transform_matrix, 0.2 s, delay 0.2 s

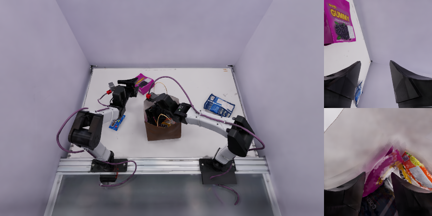R 216 64 163, 27 67 -69, 73 -61 -31, 55. L 454 167 182, 96 -16 -23, 23 -4 97, 64. Camera -163 14 969, 49 -1 -87, -1 -100 1
right matrix: 0.626 0.730 0.274 0.216 0.416 -0.610 0.674 0.064 0.659 -0.308 -0.686 0.163; gripper: 0.055
left matrix: 0.168 0.229 0.959 0.454 0.986 -0.035 -0.164 0.167 -0.004 0.973 -0.232 0.182; gripper: 0.064

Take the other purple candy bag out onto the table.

right matrix: 0.634 0.718 0.289 0.218 0.398 -0.623 0.674 0.065 0.663 -0.312 -0.680 0.149; gripper: 0.027
left matrix: 0.168 0.231 0.958 0.454 0.986 -0.036 -0.164 0.167 -0.003 0.972 -0.234 0.182; gripper: 0.065
